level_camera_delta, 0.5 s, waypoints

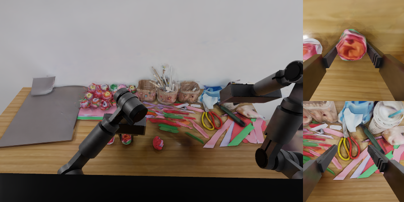R 340 487 395, 1 90 43, 100 0 -2, 57. L -108 629 293, -8 100 2, 100 8 -3, 45. Base. Head 0 50. Camera 653, 1 77 64, 100 -1 0

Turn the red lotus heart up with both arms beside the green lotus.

R500500500500500500499 L501452501500500500510 B500500500 E500499
